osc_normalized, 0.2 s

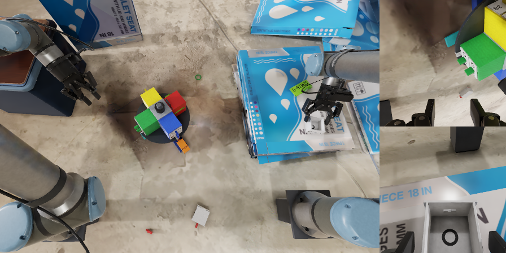R 366 -572 147, -69 10 -71, 16 99 -2, 85. L 427 380 261, -49 -51 -70, 32 -86 40, 45. Camera 75 7 945, 33 -1 -94, -1 -100 1

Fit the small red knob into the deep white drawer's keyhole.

[-0.011, -0.001, -0.007, 0.000, 0.000, 0.000, -0.92, 0.000, 0.000, 0.000, 0.000, 0.000, 0.000, -0.03]
